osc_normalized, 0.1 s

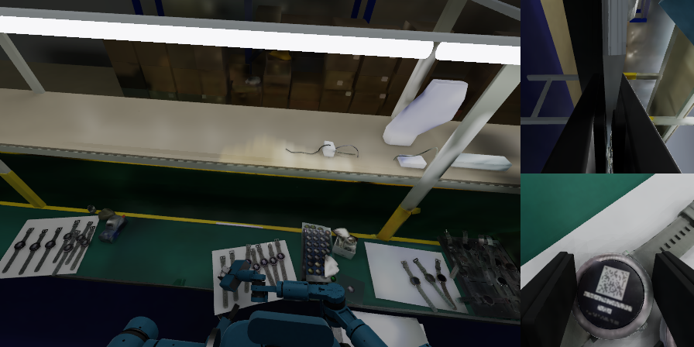R 419 255 33, 28 61 -74, 91 -41 1, 41. L 282 169 1, 93 -37 0, 0 0 100, 2. Camera -73 59 1272, 70 5 -71, 9 -100 3

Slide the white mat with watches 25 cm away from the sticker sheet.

[-0.005, 0.000, 0.039, -0.002, -0.003, 0.004, -0.12, 0.000, 0.000, 0.000, 0.000, 0.000, 0.000, 1.00]
